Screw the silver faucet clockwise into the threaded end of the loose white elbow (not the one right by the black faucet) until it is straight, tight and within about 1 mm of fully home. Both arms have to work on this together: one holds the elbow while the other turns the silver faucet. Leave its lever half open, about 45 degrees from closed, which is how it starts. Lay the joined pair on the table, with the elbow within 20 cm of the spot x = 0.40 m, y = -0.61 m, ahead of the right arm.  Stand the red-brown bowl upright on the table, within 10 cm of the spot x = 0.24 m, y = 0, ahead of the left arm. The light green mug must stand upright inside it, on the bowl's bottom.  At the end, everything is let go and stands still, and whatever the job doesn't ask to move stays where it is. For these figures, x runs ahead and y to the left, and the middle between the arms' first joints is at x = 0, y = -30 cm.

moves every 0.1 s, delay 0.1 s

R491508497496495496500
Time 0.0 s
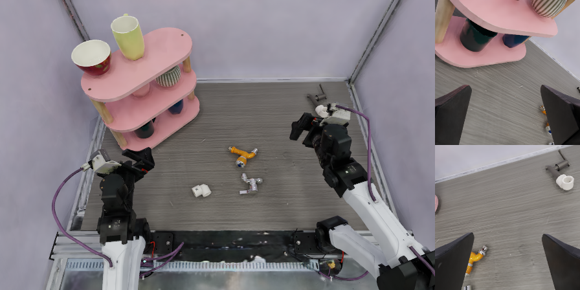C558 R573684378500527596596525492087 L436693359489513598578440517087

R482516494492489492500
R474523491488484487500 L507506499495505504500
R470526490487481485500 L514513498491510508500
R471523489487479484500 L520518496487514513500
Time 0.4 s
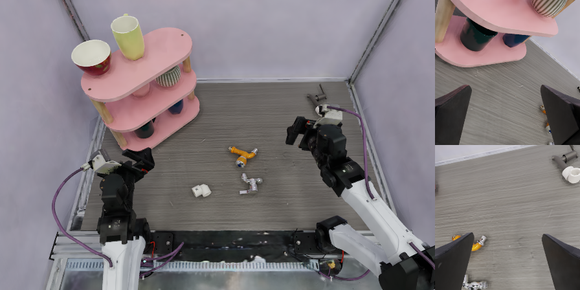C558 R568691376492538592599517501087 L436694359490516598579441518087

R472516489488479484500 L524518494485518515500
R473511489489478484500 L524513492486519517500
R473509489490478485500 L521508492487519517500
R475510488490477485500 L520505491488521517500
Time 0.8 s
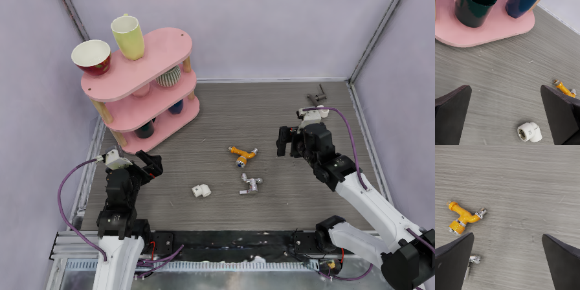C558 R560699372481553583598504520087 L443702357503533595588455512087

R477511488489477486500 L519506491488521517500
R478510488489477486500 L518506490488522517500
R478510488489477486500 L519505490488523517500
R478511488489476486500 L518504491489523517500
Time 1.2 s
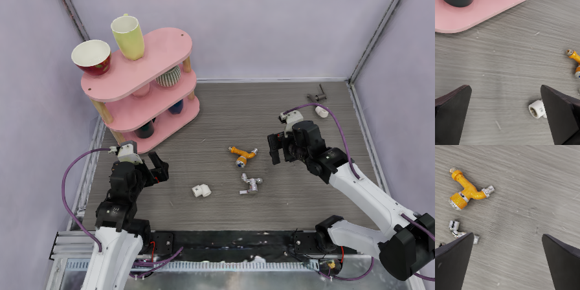C558 R555705369474567570592495540087 L448707354514548587595470501087

R479511488489476487500 L515503491489523516500
R481510488489476487500 L513502491489523516495
R482510488488476487500 L511501492489523516495
R482509488488476487500 L511499492489524516495
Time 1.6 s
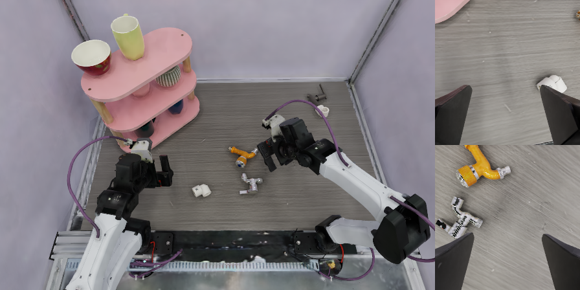C558 R550711366470579553580490559087 L451710352521563575598484485083

R483510488488476487500 L511499492490525515500
R484511487487476487500 L509499493490525514500
R485510486487475487500 L509498493490526514500
R485510486487475488500 L509498493490526513500
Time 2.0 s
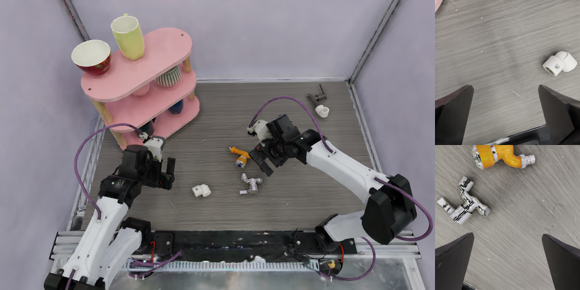C558 R546715364471588538567490574087 L452712350525574562595494469082

R486510485487475488500 L511498493490527513500
R487509485486475488500 L511498492490527512500
R488508485486475487500 L511498492490527511500
R488508485486475487500 L510498492490527510500
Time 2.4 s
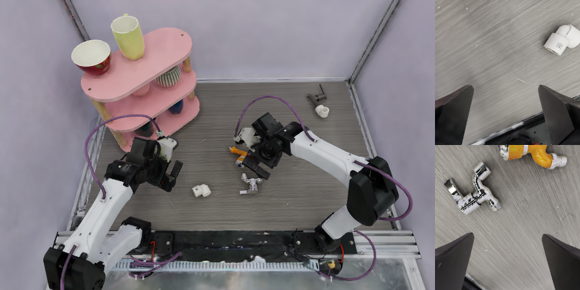C558 R541720361478596517545495589087 L455714349526586544584502446082

R490508483486475487500 L510499492490527510500
R491507483486476488500 L511500491490527509500
R493505483487478489500 L511499491491525508500
R495502486489482491500 L509497492493521506500
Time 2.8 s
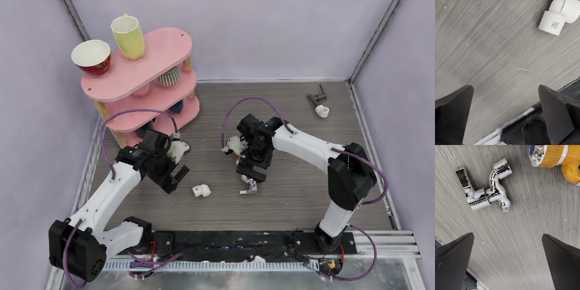C558 R537724358487599501525502597087 L457717347524593527569503428082

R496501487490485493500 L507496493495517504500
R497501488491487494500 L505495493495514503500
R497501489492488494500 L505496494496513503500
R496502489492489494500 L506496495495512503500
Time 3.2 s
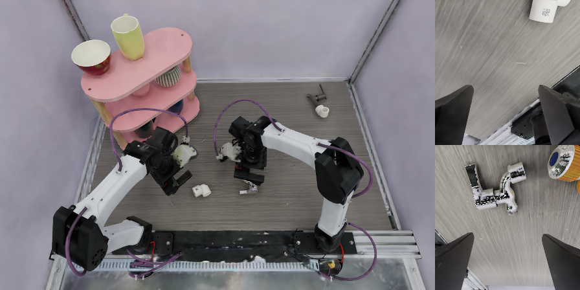C558 R536726357494600494513507599087 L458718346522596519559502420082

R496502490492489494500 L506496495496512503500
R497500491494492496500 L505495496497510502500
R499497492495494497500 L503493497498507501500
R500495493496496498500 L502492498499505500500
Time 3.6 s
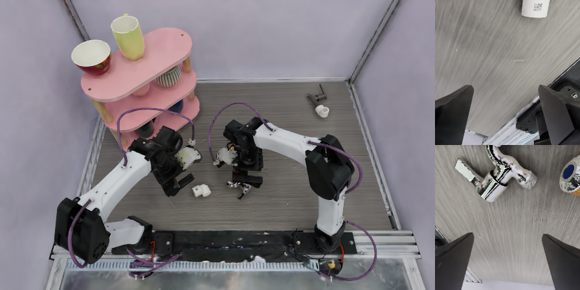C558 R534728356498599489507511599087 L459719345520597513553501415082

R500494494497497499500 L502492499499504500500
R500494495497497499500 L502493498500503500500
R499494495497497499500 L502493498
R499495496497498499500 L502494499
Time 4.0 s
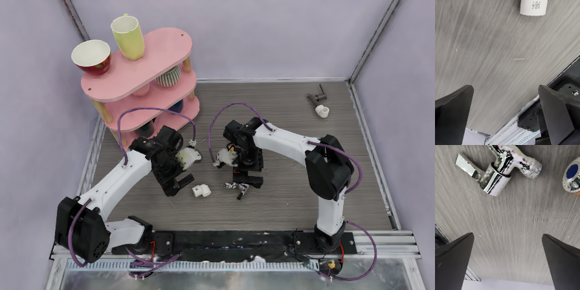C558 R535727355499599488505512599087 L459718345520597513551501414082

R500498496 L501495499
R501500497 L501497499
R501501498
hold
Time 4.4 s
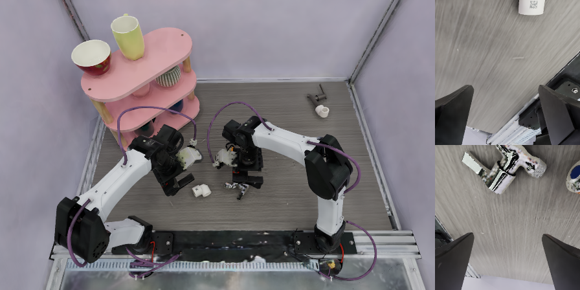C558 R535727354500599486504514599087 L459717345520597512550501413082

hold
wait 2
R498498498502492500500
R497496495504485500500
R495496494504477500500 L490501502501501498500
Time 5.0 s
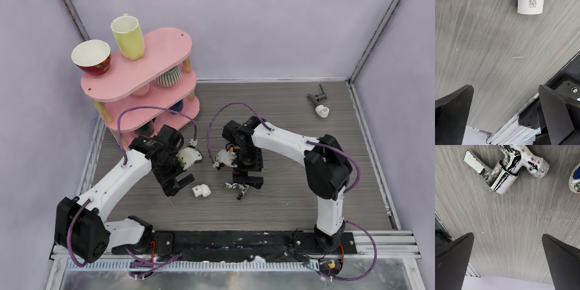C558 R534727354500599486500514599087 L459717345520597512550501413082

R495495495505474500500 L480502505501501497500
R495495500504472501500 L471501506500501498500
R493495503503472501500 L466503504498500501500
R492495505502471501500 L477505498496502502500
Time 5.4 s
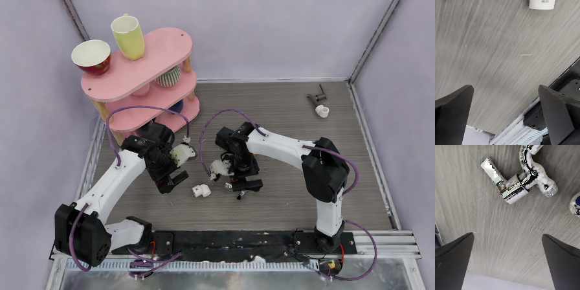C558 R530727352502599487474513596087 L452716348522596515552502414082

R490496506501471500500 L488505496497503501500
R491497506501470498500 L496505496497503500500
R494500504501470495500 L498505497497501500500
R494501503501470495500 L497505497
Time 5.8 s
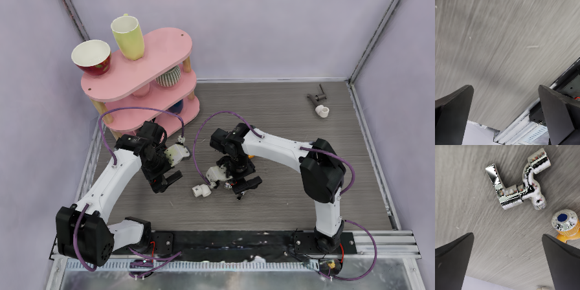C558 R525726352503599487449513585087 L450716348521597514549502413082

R494500504502472496500 L497505496
R496499505502478497500 L498505497
R498501506502483497500 L498504497
R498503506502486497500 L499504497
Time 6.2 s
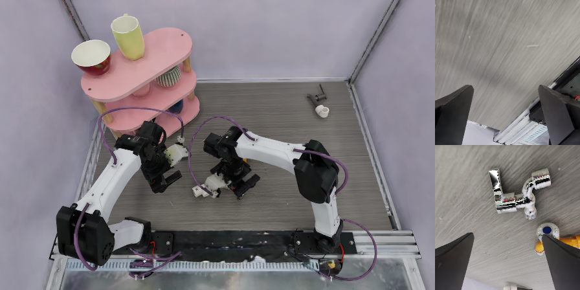C558 R522726353507599489430513571087 L449716347521597513549501413082

R498505506501487497500 L499503497
R497505505501488498500 L500502498
R496504505501488498500 L500502498
R498502504502491499500 L500502498
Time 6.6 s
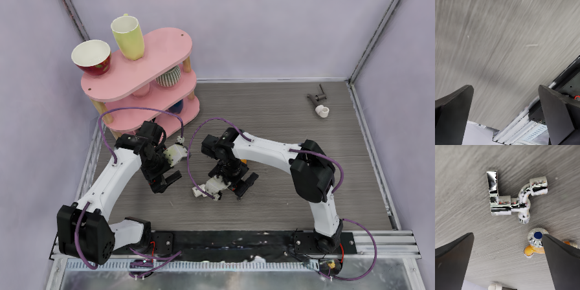C558 R520728353509599489423514562087 L449716347521597512550500413082

R499501504502494499500 L500502498
R502501504502496498500
R503500504502498498500
R503500504502499498500
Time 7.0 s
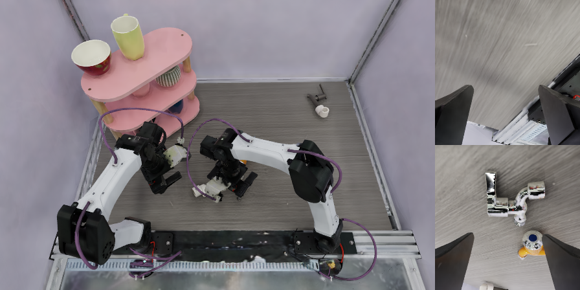C558 R519728353509599489420514559087 L449717347521597512550500413082

R503500504503499498500
R503500503
R502500502
hold
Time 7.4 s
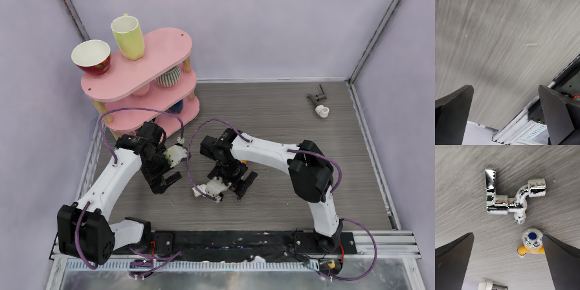C558 R519728354511599491420514558087 L449717347521597512550500413082

hold
hold
hold
R502508498500500501500
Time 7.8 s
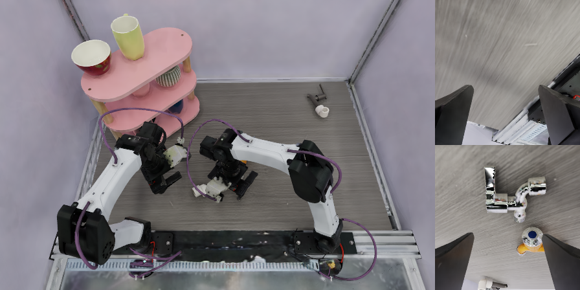C558 R519728354511599492420514558087 L449717347521597512550500413082

R503515498500500502500
R504523497
R504526497501500503500
R501526499501500504500
R500527499502500504500
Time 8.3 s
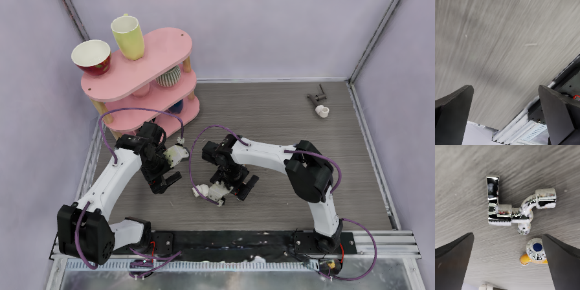C558 R522736353512599491420515558087 L449717347521597512550500413082

R497521501502500504492
R497518501501500503492
R498515501501500503490
R500516499500500501495
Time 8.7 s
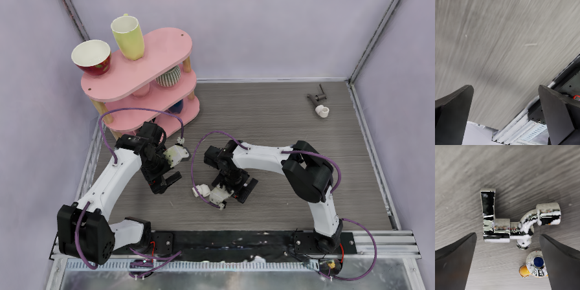C558 R521741353509599493419511558079 L449717347521597512550500413082

R503514498
R502510498
R502507498499501500460
R503506498499501500460
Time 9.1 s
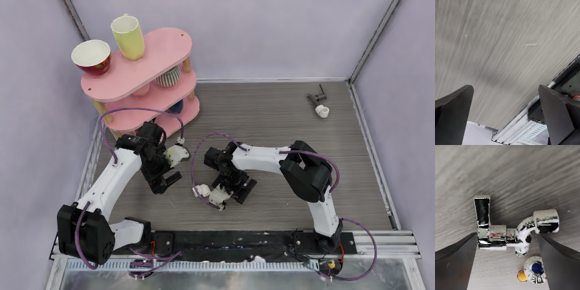C558 R521743353508599493419511558065 L449717347521597512550500413082

R504505497499501500460
R504505497499501500460
R504505497499501500460
R504505497499501499460
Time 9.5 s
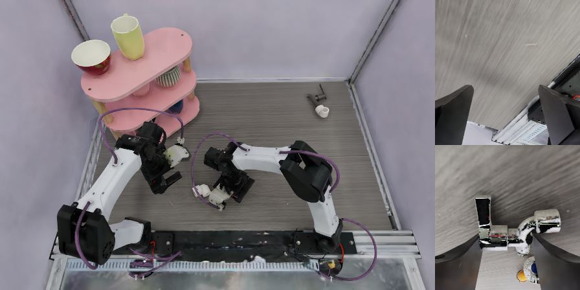C558 R521743353508599493419510558060 L449717347521597512550500413082

R504505497
R504505497
R504505497
R504505497
R505495491498503500490
R506485486496505501490
R508474476495508502490 L508503500499500500500
R509462468494512504490 L515506500498500500500
R508452463495514506490 L522509500496500500500
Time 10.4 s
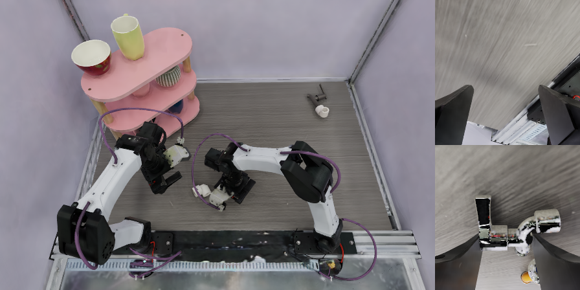C558 R522741350509599490421513560060 L451717346521597511550499413082

R505458471496512506490 L517509502497500500500
R507460471497513506490 L522511503
R510463470497514506490 L529511504
R511458465497515507490 L538515503500500501500
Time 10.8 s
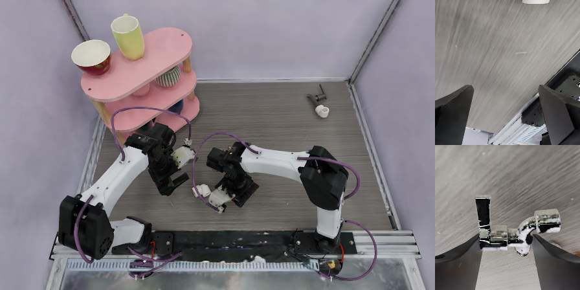C558 R523731343502599489427509568060 L458719345522597507548496412082

R508462471497513507490 L529513504
R507460472499513509490 L527514506503496502500
R509462472499513508490 L529514507506495502500
R510459468500513509490 L535517507508495502500
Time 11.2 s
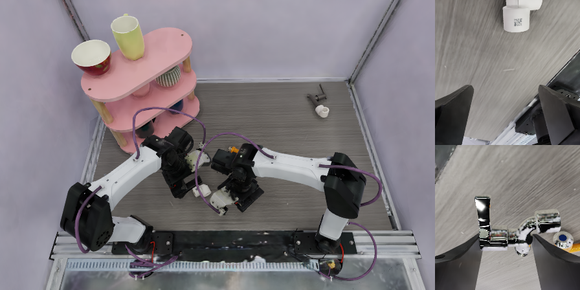C558 R525721336495599491433503574060 L467723344521597507547496412082

R508464474500511509490 L528515507506496502500
R508464473497510509490 L524514509506495501500
R508467473495509507490 L521512510505495499500
R507467471493508507490 L522512508504496499500
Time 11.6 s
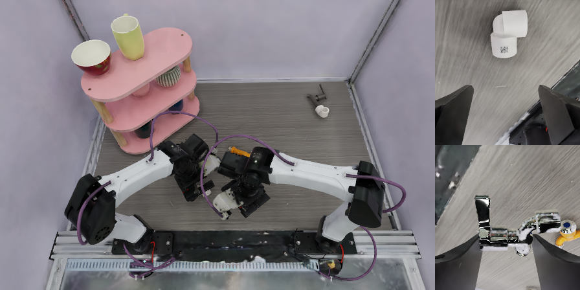C558 R527712329487599493439498579060 L476727344520597510548499412082

R505466472493506508490 L521512506503498499500
R502465476493506510490 L514509506503498500500
R500466481494506510490 L508505507503498500500
R498469484494505510490 L504503507503499500500
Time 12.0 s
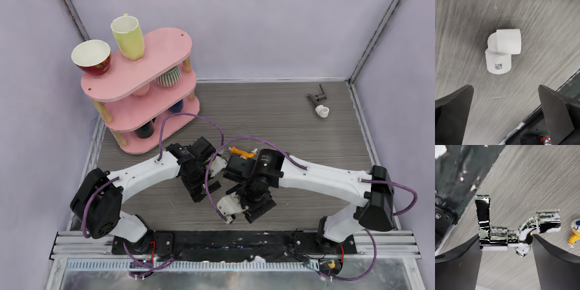C558 R529707323485598489441500581060 L480729344521597510549498413082

R497472486494504510490 L502503507503499500500
R497474487494503509490 L501503506
R497475488495503509490 L501503506
R496475489495503509490 L500503505
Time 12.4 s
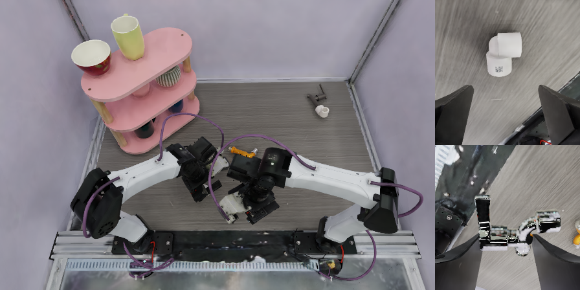C558 R530703320482597484443503582060 L481729344522597512549499413082

R496475489496503510490 L500502503
R496476490496503510490 L500502502
R495478492497502509490
R495481493497502508490
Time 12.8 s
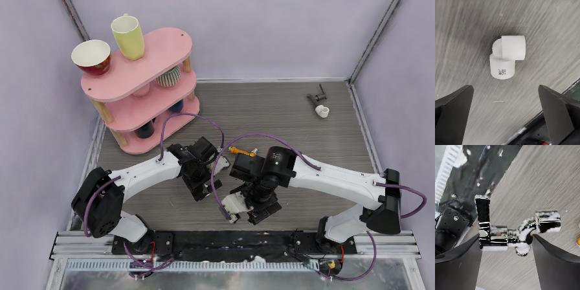C558 R531701318480596482444504583060 L481730345522597513550501413082

R494483495498502507490
R494484495498502507490
R494484495498501507490
R495485496499501507490
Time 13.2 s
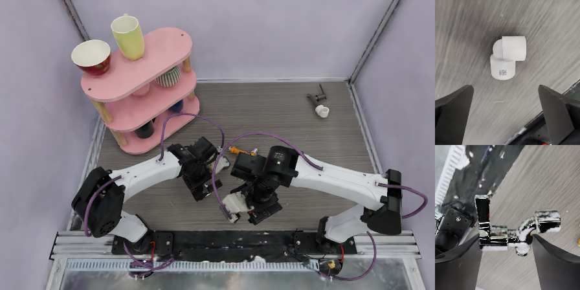C558 R530699317478596482445503584060 L481730346521597513550501413082

R497490497499501505490
R499495498
hold
hold
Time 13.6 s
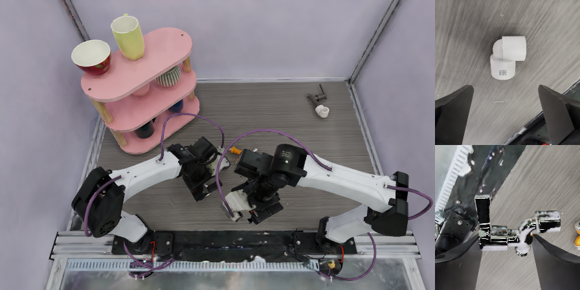C558 R530696316473594481446501584060 L481730346521597513550501413082

R499502501
R499502501
R499502501
R499502501
R499502501
R499502501
R499502501
R499502501
R499501501
hold
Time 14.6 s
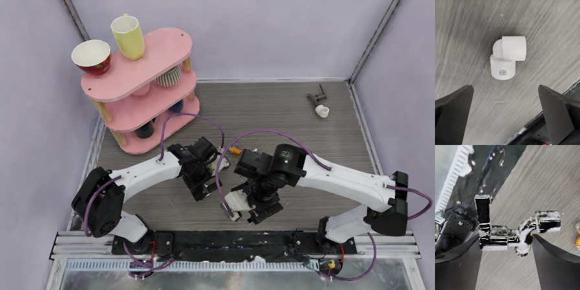C558 R530697316473594481446502584060 L481730345521597513550501413082

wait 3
L502507500499500501500
L504514500499499502500
L505522502
L507525505500499501500
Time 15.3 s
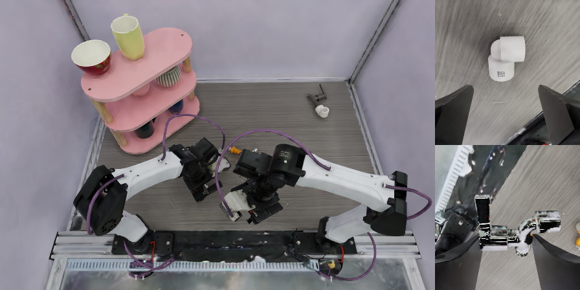C558 R530697316473594481446502584060 L481733344519598510549499413082

L509525509
L511524511503499499500
L510520511504499498491
L509516511504499498491
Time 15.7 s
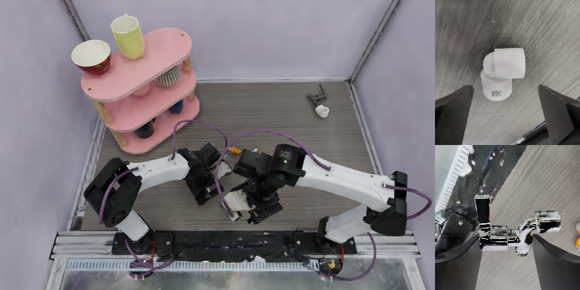C558 R530697316473594481446502584060 L482742344517598508550499413079

L508511511504499498489
L508509510504499498495
L506506508503499498500
L504503507503499499500
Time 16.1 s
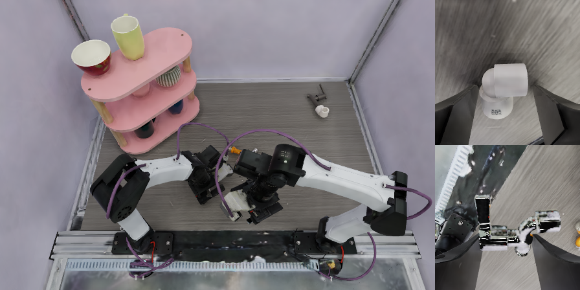C558 R530697316473594481446502584060 L483745346518598509550499413069

L504501506503499499460
L503501506503499499460
L503501506503499499460
L502501505502499499460
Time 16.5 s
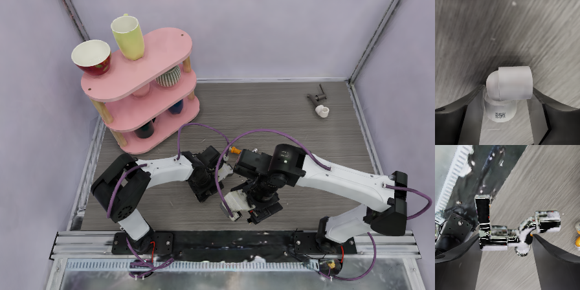C558 R530697316473594481446502584060 L484745346518598510550499413049

L502501505502499499460
L502501506502499499460
L502501506
L502501506
L502501506
L502501506
L506493504497498498490
L511485502491496496490
L519479500484494493490
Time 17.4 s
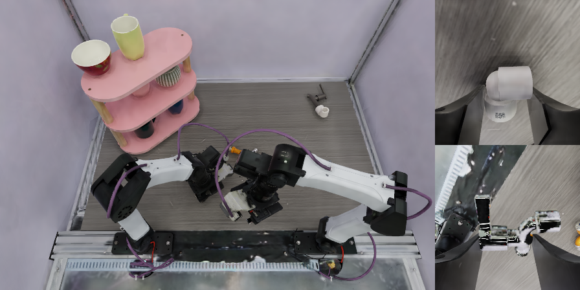C558 R530697316473594481446502584060 L484745345518598508550497414049

L526474498479493491490
L530472497475491489490
L532472492472491489490
L535470489470492489490
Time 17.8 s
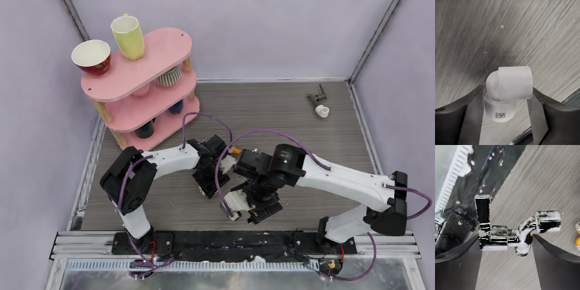C558 R530697316473594481446502584060 L492739346525596491555478419049

L539468488469492489490
L542466488470492489490
L543465488470491489490
L533470488476493491490
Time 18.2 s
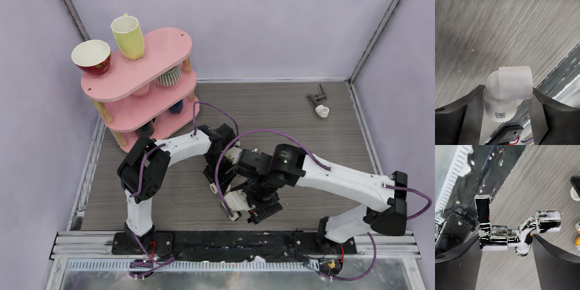C558 R530697316473594481446502584060 L504733345534589470557455432049

L534469488476493491490
L537468488474493490490
L532472491478494491490
L533471491477493490490
